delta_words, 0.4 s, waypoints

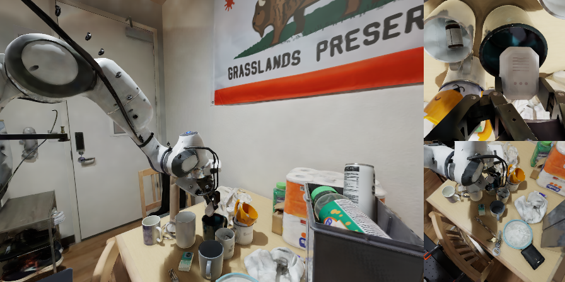R 1 371 711, 26 94 23, -63 -2 78, 45. Camera 534, 0 12 99, 100 0 0

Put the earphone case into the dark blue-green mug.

R right 6 down 9 away 8 tipnear 1 tipright 1 close 40
